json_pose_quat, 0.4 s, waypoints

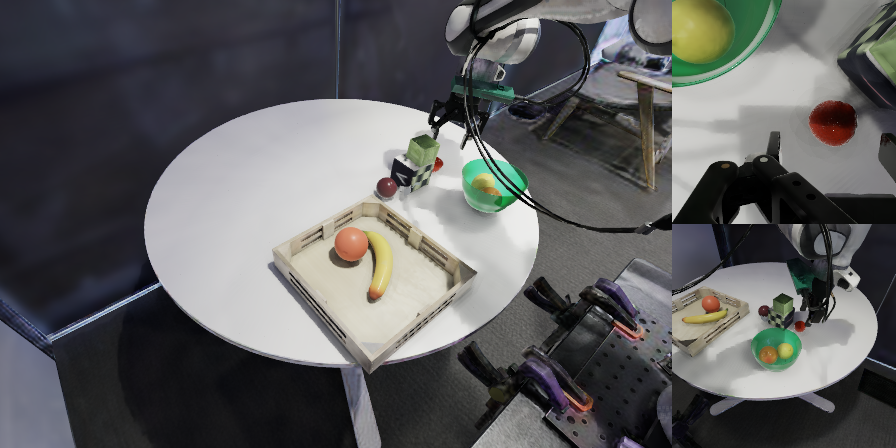R 672 -256 89, -4 25 -97, 73 66 14, 73. Camera 216 478 597, 55 -44 -71, -61 -79 1
{"arm": {"position": [0.672, -0.256, 0.089], "rotation": [0.071, -0.395, -0.909, -0.108], "gripper": 0.073}}

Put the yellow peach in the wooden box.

{"arm": {"position": [0.563, -0.264, 0.156], "rotation": [0.168, -0.393, -0.900, -0.087], "gripper": 0.074}}
